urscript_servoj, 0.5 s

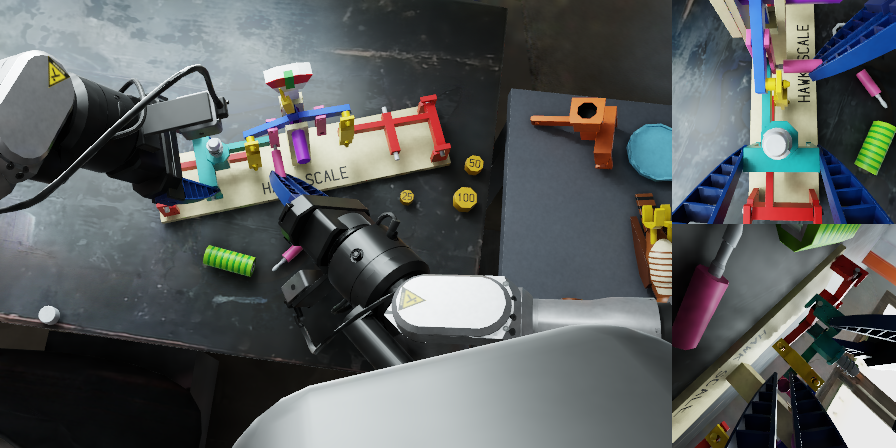R joints -30 -33 70 -98 41 45 -132, 435 3 63, 81 41 -42, 1 71 70, 11. L joints -66 38 -62 -48 -75 -63 -11, 474 95 63, -1 -50 -86, -100 1 0, 68. Camera 126 7 869, 28 -7 -96, -23 -97 0
servoj([-0.5276, -0.5734, 1.2141, -1.7082, 0.7241, 0.7802, -2.3070]) # right
rq_move(226) # right
servoj([-1.1534, 0.6681, -1.0879, -0.8453, -1.3158, -1.1021, -0.1920]) # left
rq_move(85) # left

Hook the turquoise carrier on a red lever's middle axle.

servoj([-0.5452, -0.5688, 1.2043, -1.6860, 0.7080, 0.7658, -2.3024]) # right
rq_move(255) # right
rq_move(188) # left
